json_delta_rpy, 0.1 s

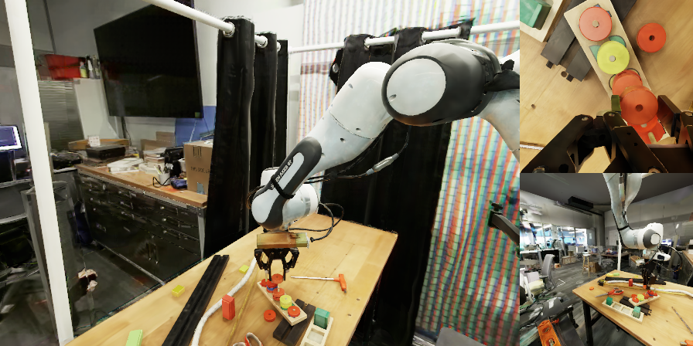R 602 -28 96, -7 2 -100, 67 74 -3, 35. Camera 136 468 606, 71 -65 -25, -68 -74 -1

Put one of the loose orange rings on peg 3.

{"arm": {"position": {"x": -0.5, "y": -0.7, "z": -3.3}, "grip": 0.00}}
